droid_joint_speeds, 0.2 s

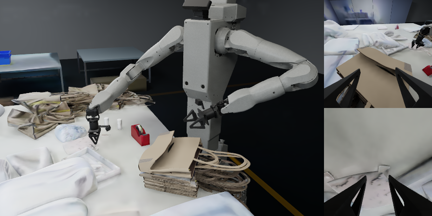R joints -23 -49 40 63 46 35 63, 538 -493 49, -3 3 -100, 76 65 -1, 53. L joints 36 76 -84 -128 56 -9 -25, 436 164 315, 78 -53 -32, -56 -83 -1, 85. Torso joints -134. Base. Head 0 52. Camera 1717 1017 960, -73 -59 -34, -63 78 0

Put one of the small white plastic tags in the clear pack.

[0.00, 0.05, 0.01, -0.04, 0.02, 0.01, -0.03, 0.40, 0.00, 0.00, 0.00, 0.00, 0.00, 0.00, 0.00, 0.05, 0.000, 0.000, 0.000, 0.00, 0.00, 0.00]
